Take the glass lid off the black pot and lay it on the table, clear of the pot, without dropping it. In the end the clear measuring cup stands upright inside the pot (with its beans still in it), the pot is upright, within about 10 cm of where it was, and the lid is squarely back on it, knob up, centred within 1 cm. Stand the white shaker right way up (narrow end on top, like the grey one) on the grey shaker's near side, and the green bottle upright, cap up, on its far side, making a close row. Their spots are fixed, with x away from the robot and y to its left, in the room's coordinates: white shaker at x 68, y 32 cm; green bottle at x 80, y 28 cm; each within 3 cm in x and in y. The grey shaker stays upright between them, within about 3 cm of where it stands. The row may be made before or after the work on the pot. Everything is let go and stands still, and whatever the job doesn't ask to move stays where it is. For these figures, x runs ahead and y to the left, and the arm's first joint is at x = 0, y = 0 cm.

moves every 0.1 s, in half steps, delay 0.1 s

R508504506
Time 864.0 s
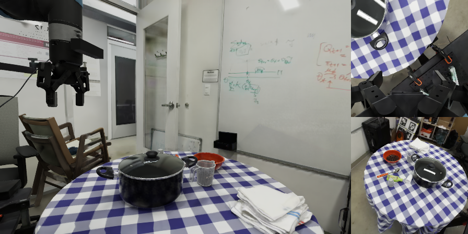C507 R425512365497600498482498402084

R515508512
R536522530
R551530542
R576544560500496500500
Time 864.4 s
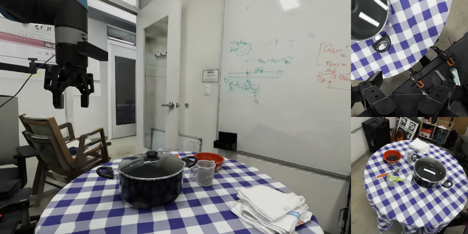C507 R429514368498600498482498402084

R588550571500492500500
R600558579502482499500
R601558581502474499500
R603560580501470497500
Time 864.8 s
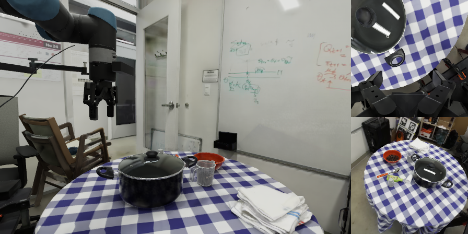C507 R445523381498600499489499401084

R601560581501470497500
R600560579502476499500
R597558578502482499500
R583550568500492500500
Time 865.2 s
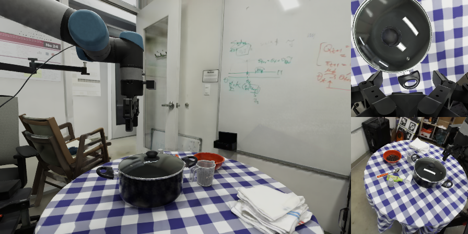C507 R464533395500600500506500400084

R571544558
R547530537
R532522525
R510510511
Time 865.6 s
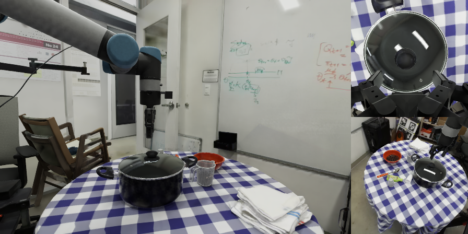C507 R476540405500600500508500400084

R504506505
hold
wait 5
R498510501
R498518501
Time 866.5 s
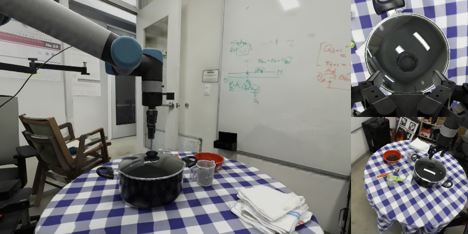C507 R477541405500600500508500400084

R500540500
R500556500
R500568500
R500566500
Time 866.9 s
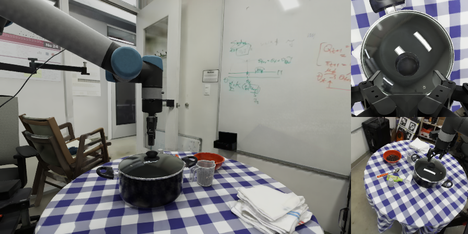C507 R477548406500600500508500400084

R500550500
R498534501
R498516501500500500468
R498508501500500500468
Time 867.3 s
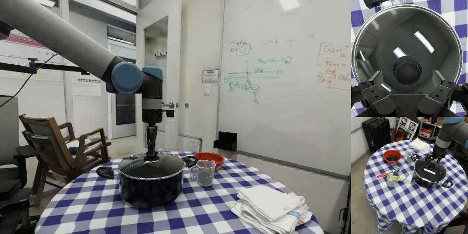C507 R477556406500600500508500400084

R500502500501500502469
R500502500501500502483
hold
hold
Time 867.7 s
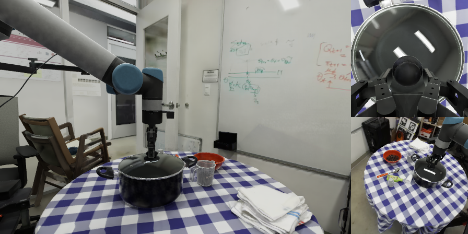C507 R477557406500600500509500400053

hold
hold
R500498500500500500460
R500498500500500500460
R500494500500500500460
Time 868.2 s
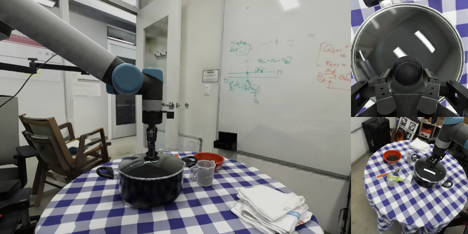C507 R477557406500600500509500400048

R500492500500500500460
R502478499500500500460
R504466499499500498460
R516456484
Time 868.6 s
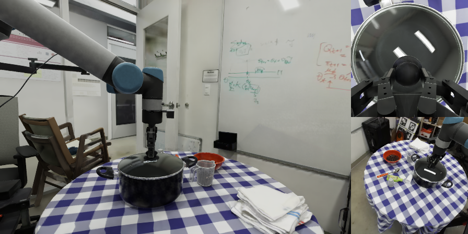C507 R477555406499600500509500400043

R527456469
R551462440
R566470422
R583482399
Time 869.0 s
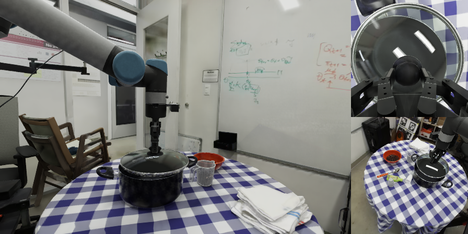C507 R482550399499600499509499400043

R589488390
R595494384
R595494384
R595496384
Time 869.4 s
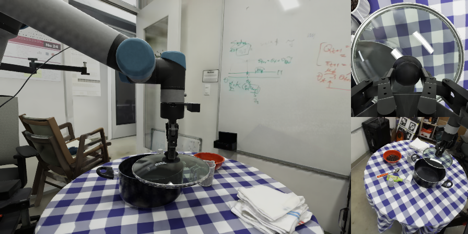C507 R498548379500600499509500400043

R593496385
R585512394
R577526405
R555560432
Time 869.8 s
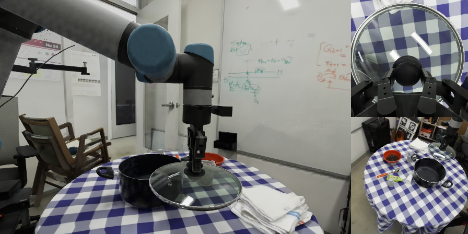C507 R514550359500600500508500400043

R540582452
R519606476
R511614488
R503598497
